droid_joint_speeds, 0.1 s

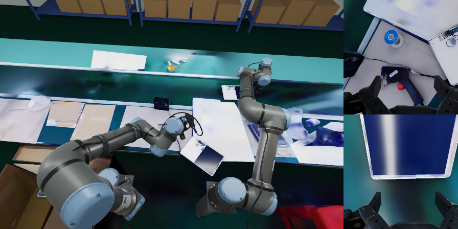R joints -102 -154 -35 -75 81 -105, 840 -665 47, 7 -17 -98, 100 4 7, 88. L joints -125 -83 -132 -28 100 28, 338 -36 180, 47 -11 -88, -79 -51 -36, 87. Camera -186 -10 1079, 57 2 -82, 7 -100 2

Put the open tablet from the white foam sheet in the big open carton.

[0.00, 0.00, -0.01, 0.00, 0.00, 0.00, 0.00, -0.09, -0.09, -0.01, 0.14, 0.06, 0.06, 0.00]
